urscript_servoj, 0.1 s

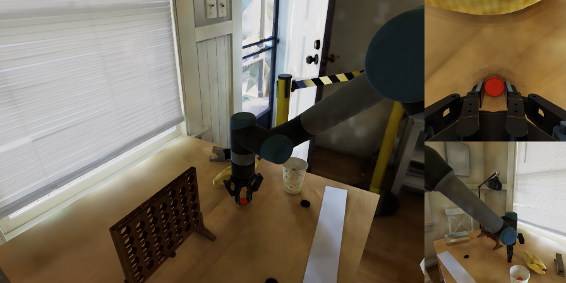R joints -205 -47 91 -134 -90 23, 666 -169 32, 0 0 -100, -75 -66 0, 28. Camera 402 486 633, 43 -77 -47, -88 -46 -6
servoj([-3.5863, -0.8155, 1.5824, -2.3388, -1.5692, 0.4074])
rq_move(170)

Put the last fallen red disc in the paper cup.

servoj([-3.6639, -0.9046, 1.6026, -2.2702, -1.5694, 0.3299])
rq_move(255)
